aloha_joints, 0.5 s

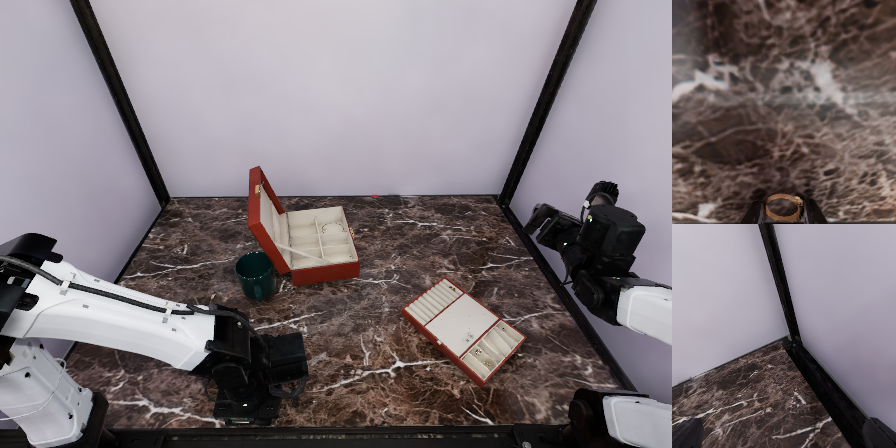R joints 0 59 26 23 15 18, 354 -463 223, 93 -31 -18, -35 -90 -25, 96. L joints -77 95 51 -46 -1 -78, 58 146 13, -1 0 -100, 0 -100 0, 25. Camera -166 5 652, 76 0 -65, -1 -100 0
[-1.350, 1.664, 0.887, -0.796, -0.011, -1.355, 0.26, 0.000, 1.025, 0.456, 0.397, 0.261, 0.306, 1.00]

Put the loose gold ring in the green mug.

[-1.349, 1.664, 0.887, -0.795, -0.011, -1.355, 0.15, 0.000, 1.025, 0.455, 0.397, 0.261, 0.306, 1.00]
